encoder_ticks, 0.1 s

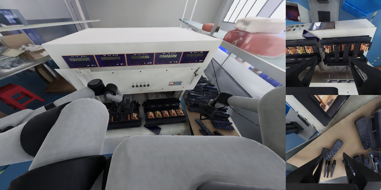R joints -34 73 -55 -96 18 40 -44, 393 -416 133, -3 4 -100, 77 -64 -5, 54. L joints -3 74 -5 -141 -22 -51 -91, 349 183 264, -1 -3 -100, -2 100 -3, 89. Torso joints 680. Base. Camera 65 60 715, 70 0 -72, 1 -100 0
1663,2883,1425,959,2247,2507,1550,54,2014,2886,1988,447,1794,1463,1016,89,680,0,0,2048

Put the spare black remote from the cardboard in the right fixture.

1694,2854,1471,1010,2344,2572,1608,56,2014,2886,1988,447,1794,1463,1016,89,680,0,0,2048
